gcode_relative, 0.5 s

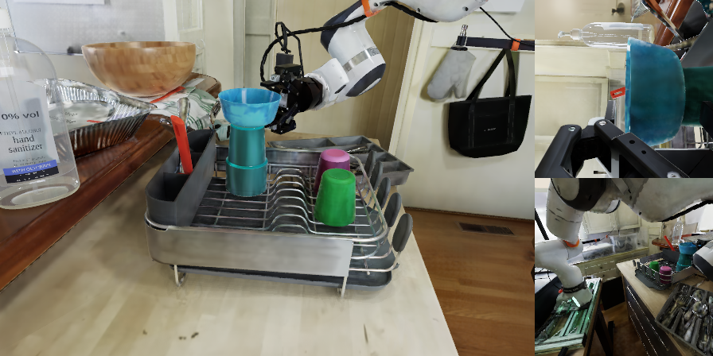R 700 -26 215, 31 95 -1, 2 -2 -100, 75. Camera 422 630 405, 33 -83 -44, -92 -39 4

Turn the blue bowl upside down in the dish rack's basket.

G91 G1 X1.4 Y5.1 Z-0.1 A0.0 B0.0 C0.0 S73.7
